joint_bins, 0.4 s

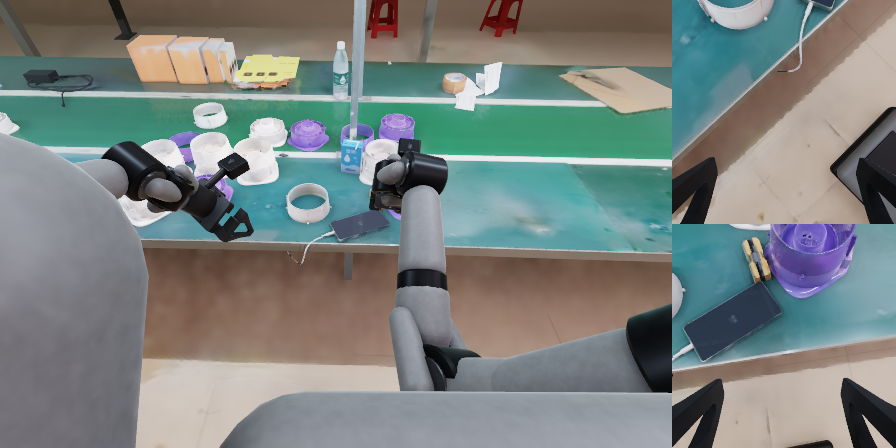R joints 7 -29 -9 -108 -16 73 17, 602 -76 200, 61 -9 -79, -17 -99 -1, 75. L joints -43 62 -52 -94 44 32 -28, 545 268 199, 37 -37 -85, -70 -71 0, 89. Torso joints 720. Base. Camera 66 60 689, 69 0 -72, 0 -100 0

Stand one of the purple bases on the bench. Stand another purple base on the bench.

128 128 128 128 128 128 128 210 128 128 128 128 128 128 128 252 128 144 125 128
